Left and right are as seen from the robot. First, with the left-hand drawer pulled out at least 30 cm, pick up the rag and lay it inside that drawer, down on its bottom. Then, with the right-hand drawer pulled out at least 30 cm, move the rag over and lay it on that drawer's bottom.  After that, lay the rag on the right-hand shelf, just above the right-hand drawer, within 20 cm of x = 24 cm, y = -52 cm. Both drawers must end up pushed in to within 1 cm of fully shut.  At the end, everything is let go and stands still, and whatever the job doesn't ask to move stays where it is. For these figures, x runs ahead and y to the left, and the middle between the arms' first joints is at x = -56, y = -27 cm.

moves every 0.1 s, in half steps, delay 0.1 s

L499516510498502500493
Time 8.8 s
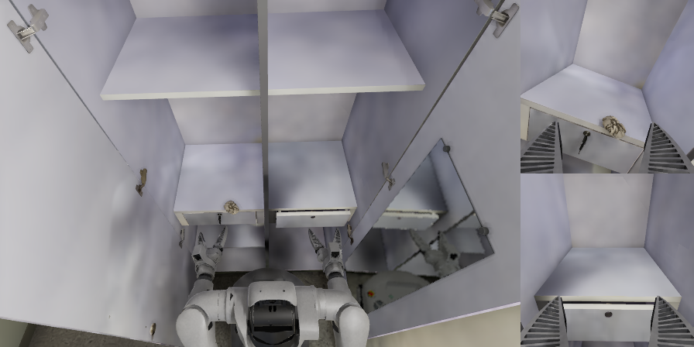C555 R566803382498534594600500502119e548764219 L438801382500532595594467511119e454766218

L495530520494504498493
L492560542490508497480e436580549
L491578561488510497485e416596572
L492592573486514499475
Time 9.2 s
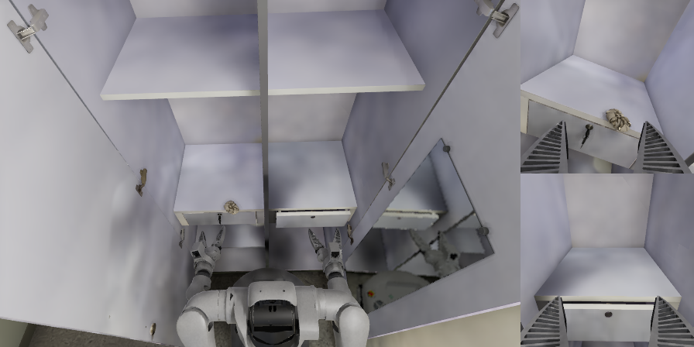C555 R566803382498534594600500502119e548764219 L436813388504539592594467510094e447777227

L490594577486516499483
L486596579486514497474
L486596579484514497484
L488594579484514497475
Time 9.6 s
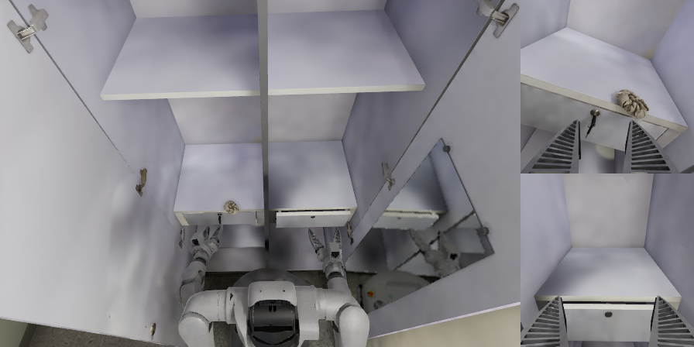C555 R566803382498534594600500502119e548764219 L433835402514549586594466505057e433793246

L486588577486514497484
L494572572490510499486
L504558570494506498500
L509540560498502500495
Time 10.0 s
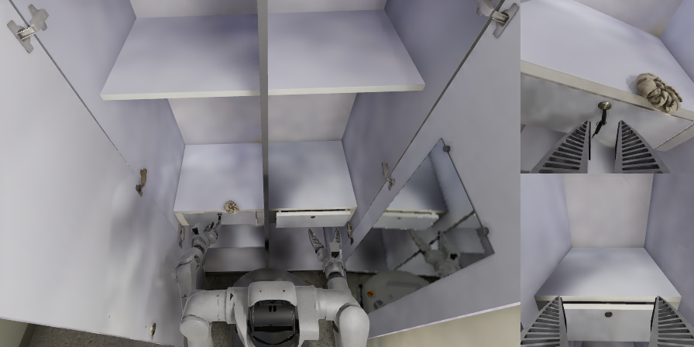C555 R566803382498534594600500502119e548764219 L433851415521556580593464501034e424799264

L505526552
L504518540
L502516532
L501506520502500500469
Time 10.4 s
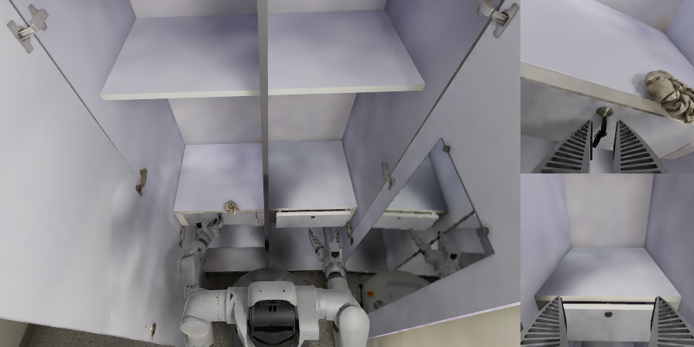C555 R566803382498534594600500502119e548764219 L434856423521556580593464501032e423801272

L499500510502500500469
L498498504502500500489
L500498502500500500494
L500498502500500502494
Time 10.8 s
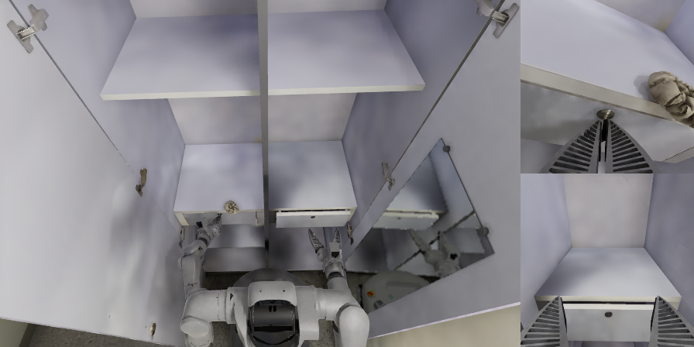C555 R566803382498534594600500502119e548764219 L434857424521556580593464501007e423801273

L500498502500500502494
hold
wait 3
L501498482
L500498462
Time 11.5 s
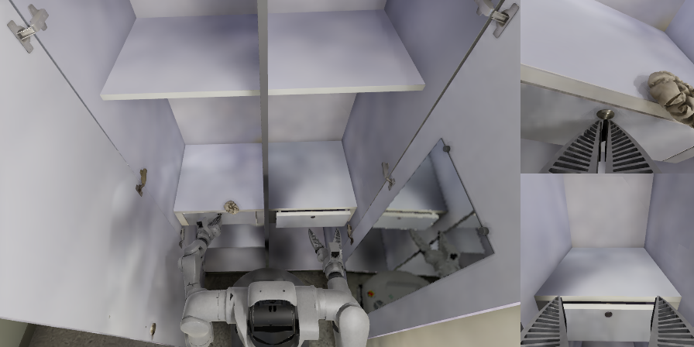C555 R566803382498534594600500502119e548764219 L434857423520556580594465501007e424801270

L502498424
L503498396
L502498380
L502498378
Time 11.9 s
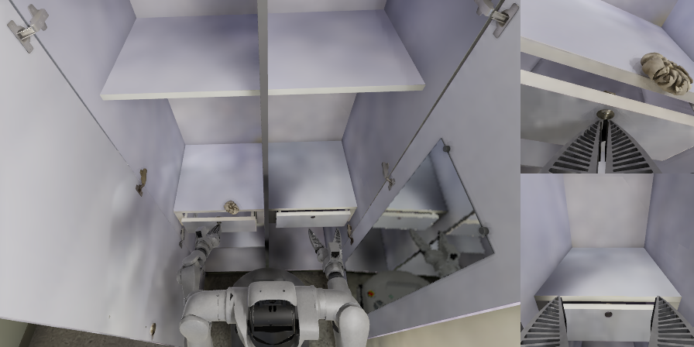C555 R566803382498534594600500502119e548764219 L434857405520557580594465501007e426795255

L502498376
L502498376
L501498374
L501498374
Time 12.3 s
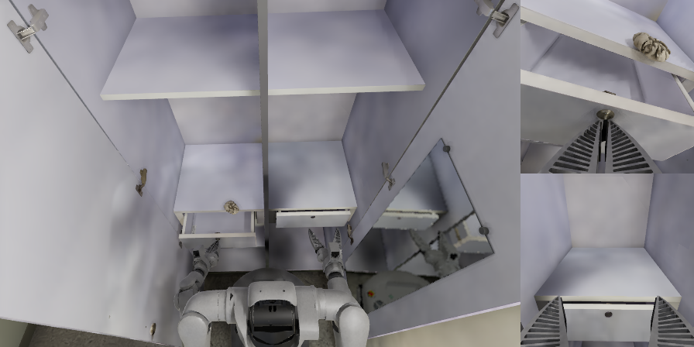C555 R566803382498534594600500502119e548764219 L434857381520556580594465501007e430782234

L501498374
L501498374
L501498374
L501498374
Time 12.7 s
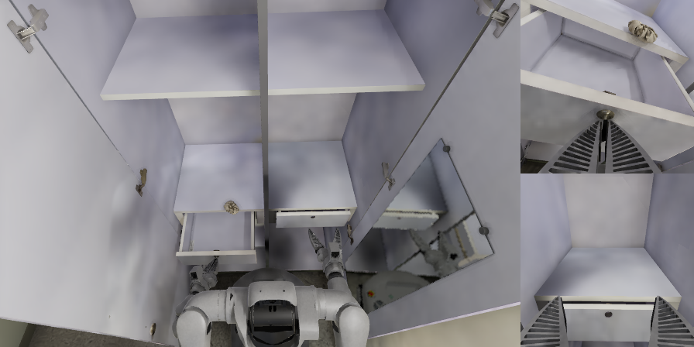C555 R566803382498534594600500502119e548764219 L435857357520556580594465501007e436765218

L502498384
L500498392
L500498422e495438478
L501498448e483456487
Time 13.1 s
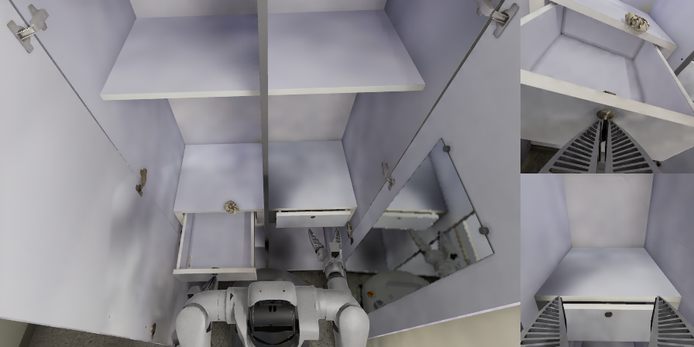C555 R566803382498534594600500502119e548764219 L435857339520556580594465501007e440751211

L501496474
L499496490
hold
hold
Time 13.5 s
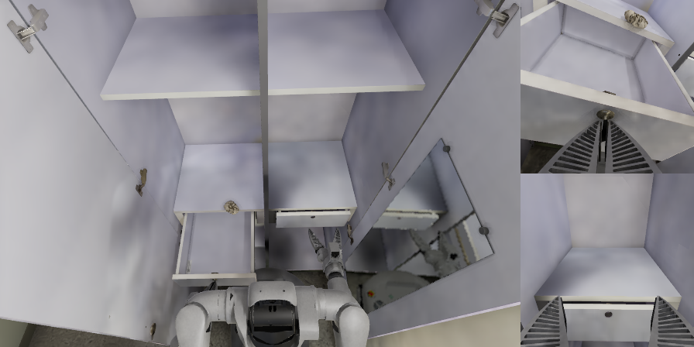C555 R566803382498534594600500502119e548764219 L435857334520557580594465501007e438746210

hold
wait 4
L500498502502500498520
L500498502502500498520
L500500500500502500516
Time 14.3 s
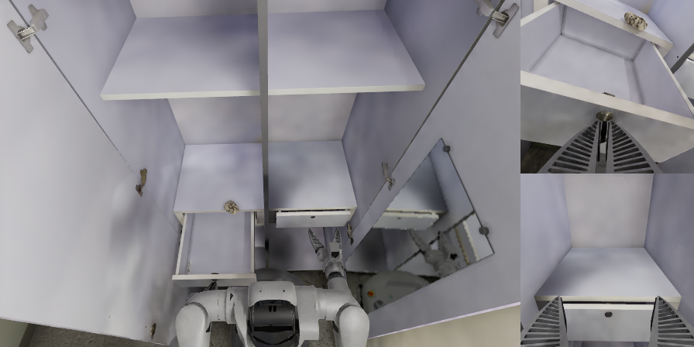C555 R566803382498534594600500502119e548764219 L435855335521555581593464501023e438746209

L498508496
L500508496
L500506496
L500506496
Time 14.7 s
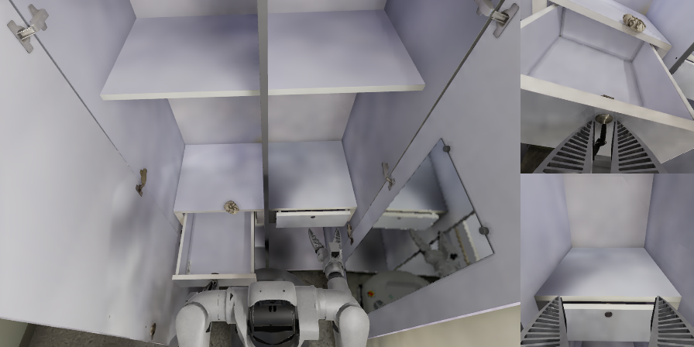C555 R566803382498534594600500502119e548764219 L435856335521555581593464500025e438746209

L496486496502498502500
L494466494508496502500
L490436505518494501511
L489418515524490499511e512468491
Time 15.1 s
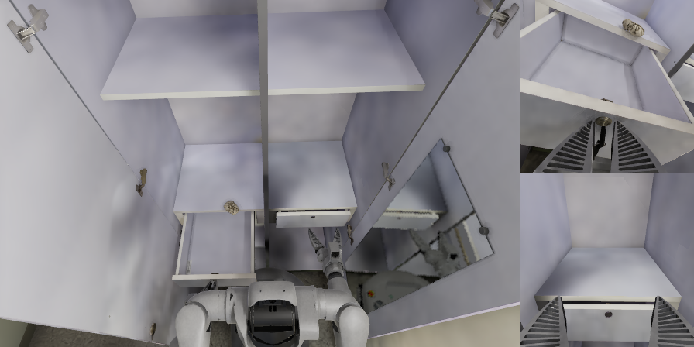C555 R566803382498534594600500502119e548764219 L434849335519550584593465500030e439744209

L496428544516494499521e488482497
L508448570506498502516
L519462601504500500523
L524472619504502498517
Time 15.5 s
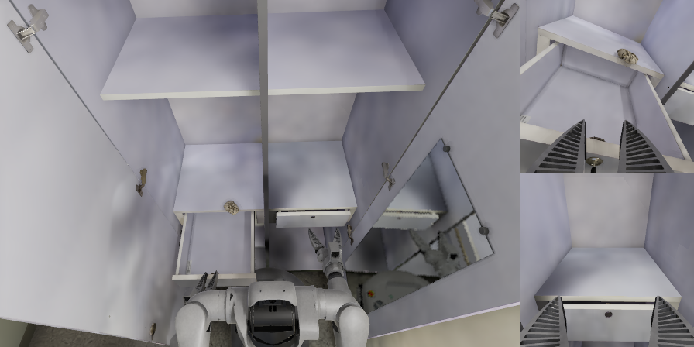C555 R566803382498534594600500502119e548764219 L434838348516544588594465501057e438746210

L529474627504502498524e460588536
L529472631506502500517
L533472630506502500523
L533472630506502500516
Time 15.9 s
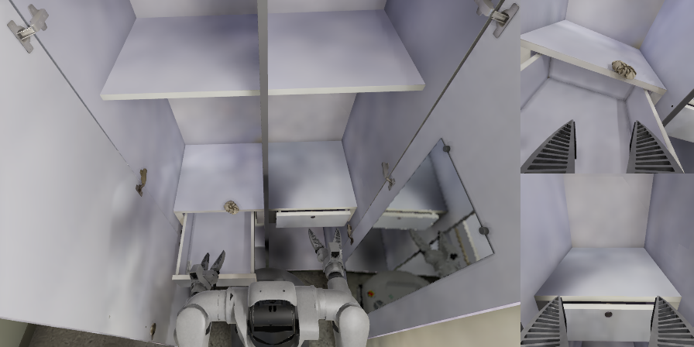C555 R566803382498534594600500502119e548764219 L438835372516543589594465500086e431763219

L537472632503504512518
L537474632499506526511
L537472630500508534514
L535472630500508536510
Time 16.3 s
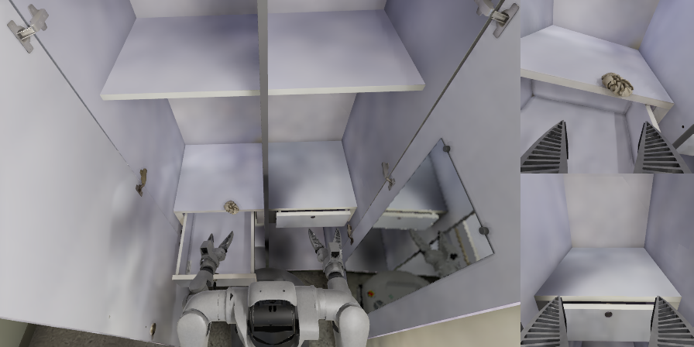C555 R566803382498534594600500502119e548764219 L444833393513546588597476498104e426782235

L530474615500506532512
L525476599501504526508
L516482569501504518506
L508486548501502512500
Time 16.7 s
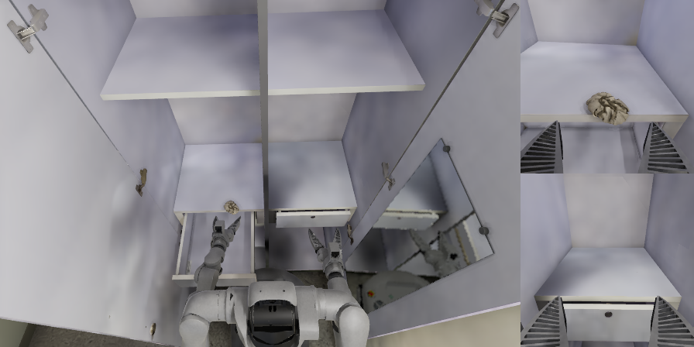C555 R566803382498534594600500502119e548764219 L451830415507549587600497494118e421797261

L503494524500500506500
L502498508
hold
hold
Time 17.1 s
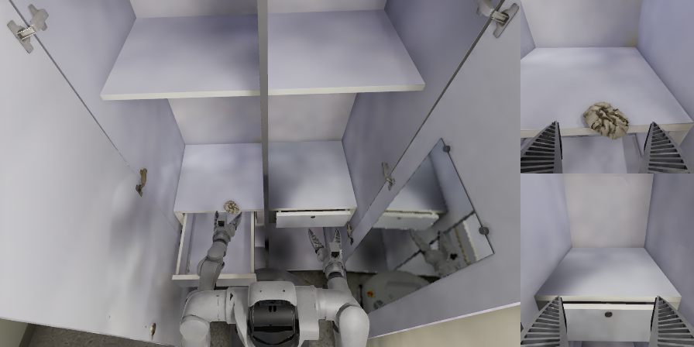C555 R566803382498534594600500502119e548764219 L451829418505549587600499494119e421799268

hold
L501510512498502502500
L503518522496506502500
L504524538496508500500
L504530546494510500500
L503530550494510500500
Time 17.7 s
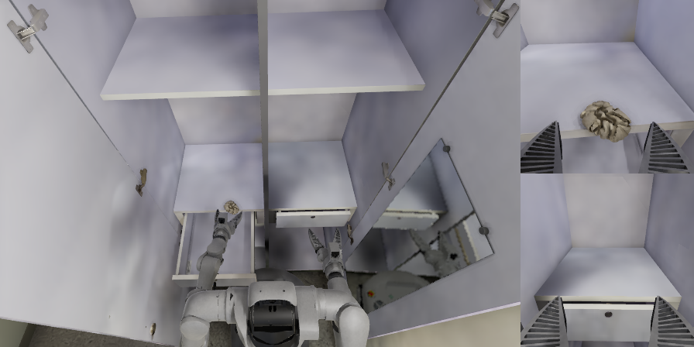C555 R566803382498534594600500502119e548764219 L452833423508552585599500490119e419799273

L503528550494510500500
L502520540496508500500
L503512528
L509506514500504498460
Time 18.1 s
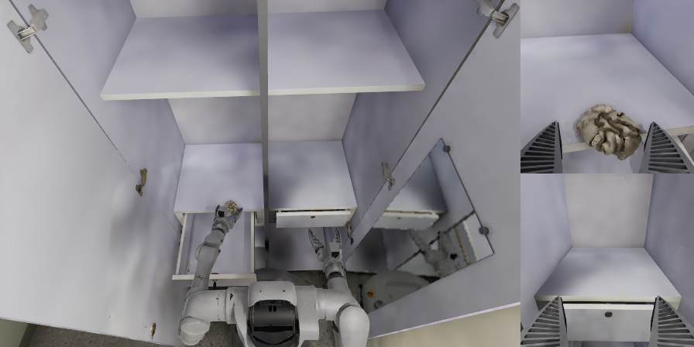C555 R566803382498534594600500502119e548764219 L451840432512556582599501485119e416799284

L508498506500502498460
L506494504500500498460
L506496502500500498466
L506498500500502498467
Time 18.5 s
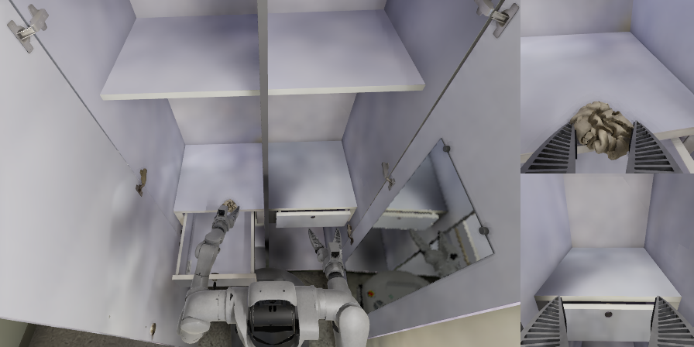C555 R566803382498534594600500502119e548764219 L451840432513556582599501484076e416799285

L504498500500502498467
L502498500502500500467
L499480490
L501462478504500500490
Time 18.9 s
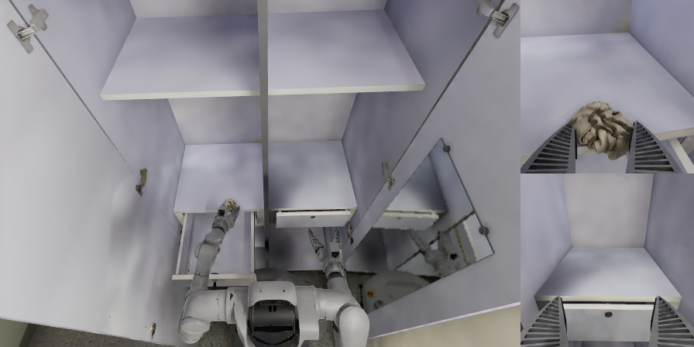C555 R566803382498534594600500502119e548764219 L452838432514555582599500483076e415799284

L499462474506500498490
L501470474
L501484484
L502496492
